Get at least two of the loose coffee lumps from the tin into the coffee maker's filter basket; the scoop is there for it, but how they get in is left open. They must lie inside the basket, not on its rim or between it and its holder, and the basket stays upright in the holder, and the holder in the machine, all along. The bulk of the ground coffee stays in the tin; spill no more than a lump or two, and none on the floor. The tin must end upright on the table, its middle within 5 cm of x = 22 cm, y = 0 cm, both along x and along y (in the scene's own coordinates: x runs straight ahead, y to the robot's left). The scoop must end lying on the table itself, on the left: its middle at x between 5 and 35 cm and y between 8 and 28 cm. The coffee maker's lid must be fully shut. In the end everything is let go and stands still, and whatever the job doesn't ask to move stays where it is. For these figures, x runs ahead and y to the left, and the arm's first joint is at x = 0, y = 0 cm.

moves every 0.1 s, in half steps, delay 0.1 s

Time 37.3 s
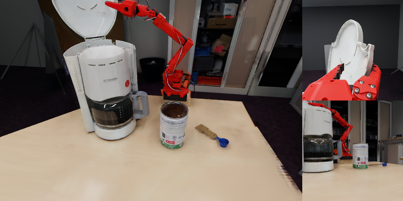C535 R460512416402481511488503401045

R523502450534484487493
R523508450534482487500
R523512452533482489492
R524514454533482491493
R522518456533480493495
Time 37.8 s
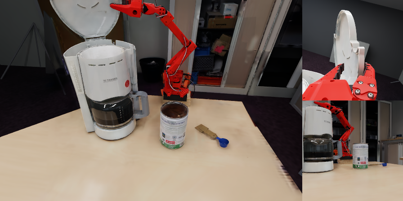C535 R466514405401489493503533406034

R518522457533480493500
R517524461534482495500
R517526461534482497500
R515530465534482497500
R515532467534482497500
